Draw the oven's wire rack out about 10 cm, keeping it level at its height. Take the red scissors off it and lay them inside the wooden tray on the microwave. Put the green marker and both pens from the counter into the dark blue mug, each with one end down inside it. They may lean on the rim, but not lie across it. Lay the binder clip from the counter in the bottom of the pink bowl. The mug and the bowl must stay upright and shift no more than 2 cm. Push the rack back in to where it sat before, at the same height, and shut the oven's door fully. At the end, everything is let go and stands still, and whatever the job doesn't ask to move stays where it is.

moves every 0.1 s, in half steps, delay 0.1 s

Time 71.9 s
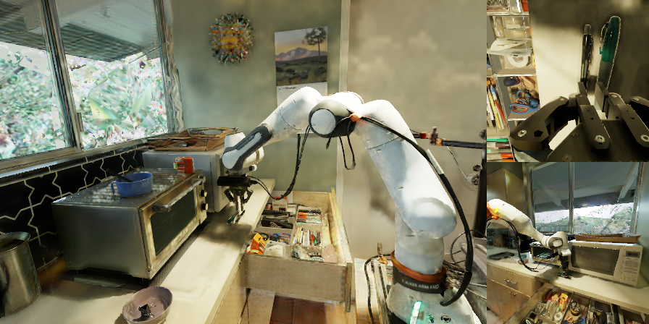C513 R484619521502600506404500529019e562511437

R504548499
R501542502
R499536506
R499528506
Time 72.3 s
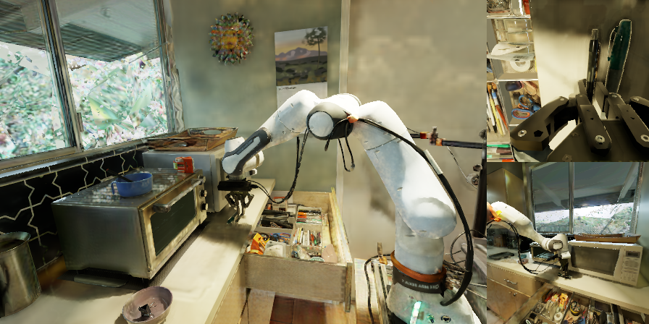C513 R485625520503600505404502529019e560512438

R496522507505498503500
R497520505505498503500
R497518505505498503500
R497516505
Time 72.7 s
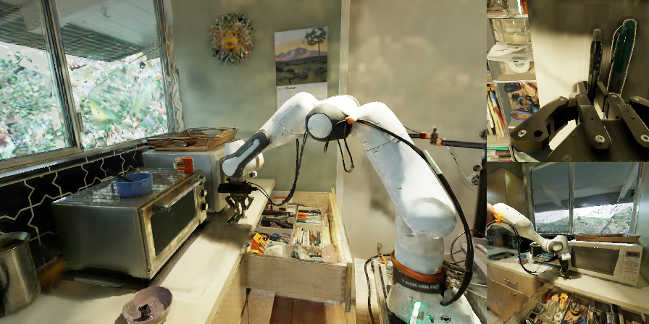C513 R485626520504600505404502529019e560513438

R499514506
R499512506503498503480
R499510506503498503480
R499510506503498505483
